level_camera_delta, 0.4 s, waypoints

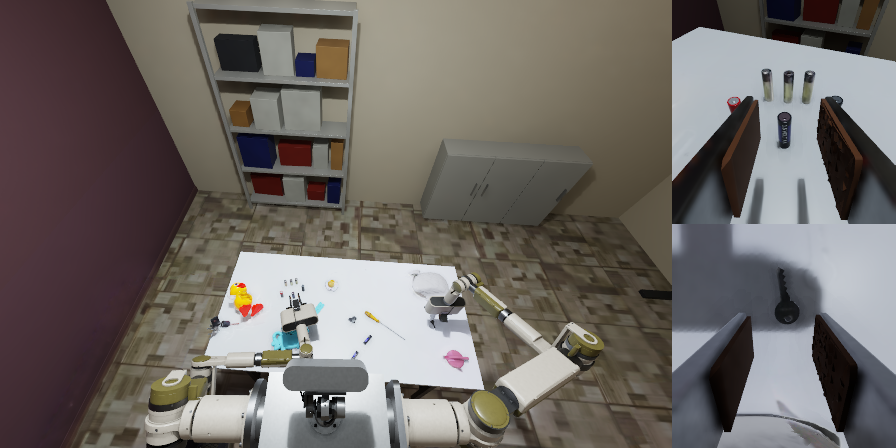R 499 1263 509, 1 100 0, -100 1 0, 32. L -161 1213 572, -26 40 88, 96 0 29, 32. Camera 1317, 2 76 65, 100 -2 0

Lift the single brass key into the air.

R496542505501501501499 L500500500500500500501
